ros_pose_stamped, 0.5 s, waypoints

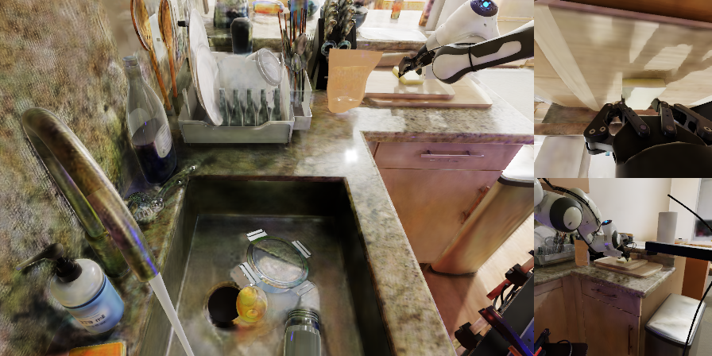R 810 -431 50, 54 -31 -78, 51 86 2, 60. Camera 267 619 489, 59 -45 -67, -59 -81 2
pose: {position: {x: 0.8097, y: -0.4312, z: 0.0496}, orientation: {x: 0.251, y: 0.910, z: -0.079, w: 0.319}}
gripper: {position: 0.0599}

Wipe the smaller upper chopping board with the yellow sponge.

pose: {position: {x: 0.7579, y: -0.4724, z: 0.0390}, orientation: {x: 0.275, y: 0.906, z: -0.093, w: 0.306}}
gripper: {position: 0.0194}
